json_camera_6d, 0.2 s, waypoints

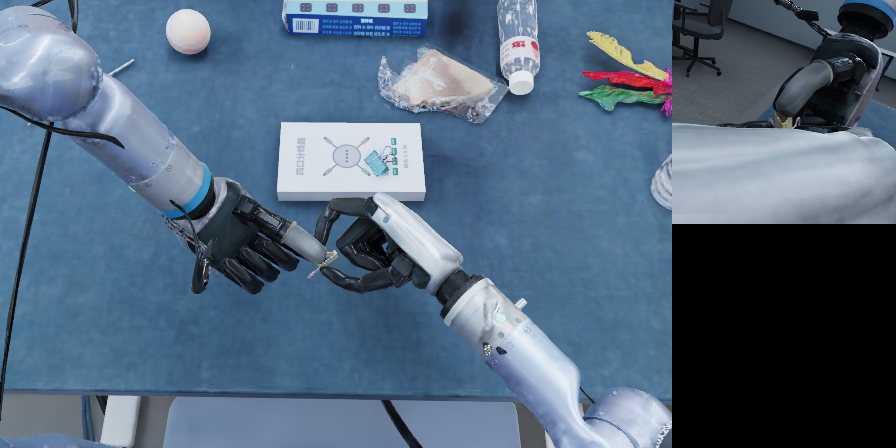R -15 36 627, -95 29 -5, -30 -94 18, 15, tips -12 104 98, -34 121 125, -33 76 79, -49 76 68, -62 75 55. L -16 33 627, 97 24 -4, -1 19 98, 31, tips 5 96 111, 24 124 139, 30 74 94, 41 75 75, 56 74 64. Camera 715, 0 -47 -88
{"right": {"position": [-0.015, 0.036, 0.627], "rotation": [-0.008, -0.190, -0.982, -0.299, -0.936, 0.184], "gripper": 0.015, "thumb": [-0.012, 0.104, 0.098], "index": [-0.034, 0.121, 0.125], "middle": [-0.033, 0.076, 0.079], "ring": [-0.049, 0.076, 0.068], "little": [-0.062, 0.075, 0.055]}, "left": {"position": [-0.016, 0.033, 0.627], "rotation": [-0.245, 0.952, -0.184, -0.006, 0.188, 0.982], "gripper": 0.031, "thumb": [0.005, 0.096, 0.111], "index": [0.024, 0.124, 0.139], "middle": [0.030, 0.074, 0.094], "ring": [0.041, 0.075, 0.075], "little": [0.056, 0.074, 0.064]}}

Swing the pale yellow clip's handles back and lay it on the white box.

{"right": {"position": [-0.017, 0.037, 0.624], "rotation": [-0.001, -0.188, -0.982, -0.305, -0.935, 0.180], "gripper": 0.009, "thumb": [-0.012, 0.104, 0.098], "index": [-0.034, 0.121, 0.125], "middle": [-0.033, 0.076, 0.079], "ring": [-0.049, 0.076, 0.068], "little": [-0.062, 0.075, 0.055]}, "left": {"position": [-0.013, 0.034, 0.624], "rotation": [-0.246, 0.952, -0.182, 0.004, 0.189, 0.982], "gripper": 0.016, "thumb": [0.005, 0.096, 0.112], "index": [0.024, 0.124, 0.139], "middle": [0.030, 0.074, 0.094], "ring": [0.041, 0.075, 0.075], "little": [0.056, 0.074, 0.064]}}
